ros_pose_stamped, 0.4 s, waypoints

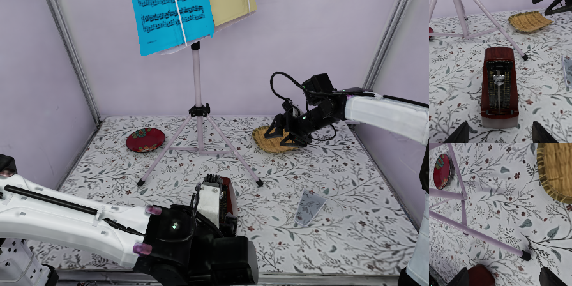R 419 -157 167, 31 60 -74, 15 -80 -58, 64. L 133 25 187, 86 -18 -48, -20 -98 1, 59. Camera -177 10 653, 76 3 -65, 3 -100 -1
right_pose: {position: {x: 0.4185, y: -0.1572, z: 0.1672}, orientation: {x: -0.932, y: -0.023, z: -0.174, w: 0.317}}
right_gripper: {position: 0.0641}
left_pose: {position: {x: 0.1325, y: 0.0255, z: 0.1870}, orientation: {x: 0.856, y: -0.085, z: 0.506, w: 0.055}}
left_gripper: {position: 0.0593}

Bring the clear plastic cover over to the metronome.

right_pose: {position: {x: 0.3667, y: -0.2004, z: 0.1249}, orientation: {x: -0.970, y: 0.122, z: -0.098, w: 0.185}}
right_gripper: {position: 0.0734}
left_pose: {position: {x: 0.1324, y: 0.0255, z: 0.1872}, orientation: {x: 0.856, y: -0.085, z: 0.507, w: 0.055}}
left_gripper: {position: 0.0603}
